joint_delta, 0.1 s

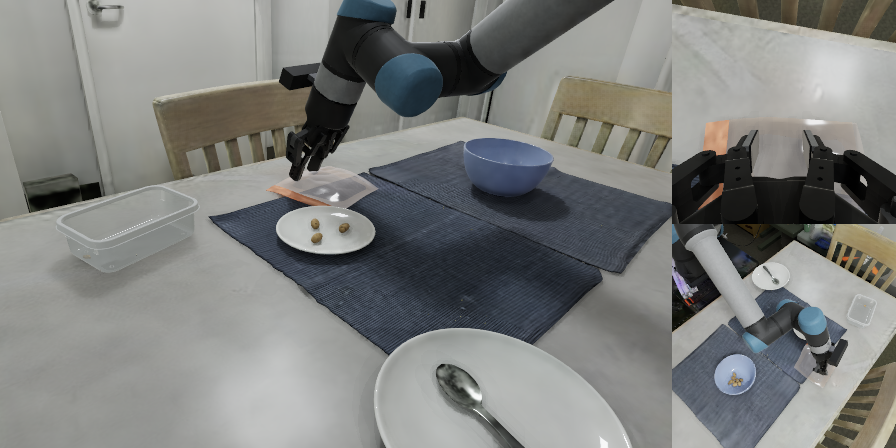R joints -189 -38 76 -150 -83 -18, 840 35 27, 37 7 -93, 18 -98 0, 40. Camera 240 514 319, 65 -61 -46, -66 -75 5

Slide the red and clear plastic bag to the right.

R494579379465489569500
